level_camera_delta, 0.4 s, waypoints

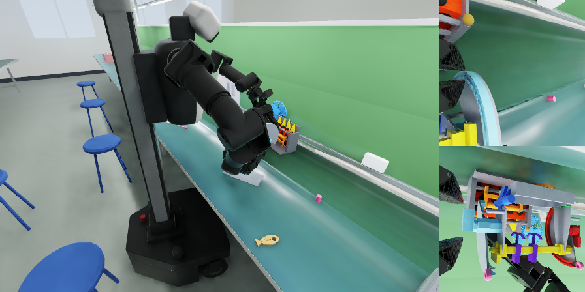R 237 528 897, 58 4 82, -3 -100 7, 45. L 314 511 1008, 42 66 -62, -89 17 -43, 11. Camera 647, 0 51 86, 100 0 0

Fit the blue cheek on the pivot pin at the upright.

R500500500500500500500 L500504499497500506489
